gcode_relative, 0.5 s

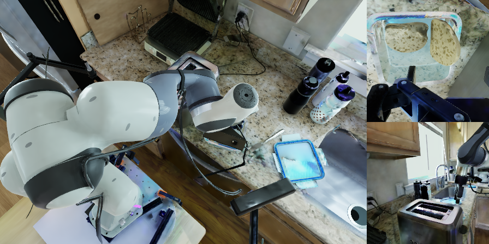R 436 -138 157, 15 19 -97, -34 93 14, 88. Camera 40 -292 984, 34 29 -90, 64 -77 -1

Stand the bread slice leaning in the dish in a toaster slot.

G91 G1 X0.3 Y0.1 Z0.5
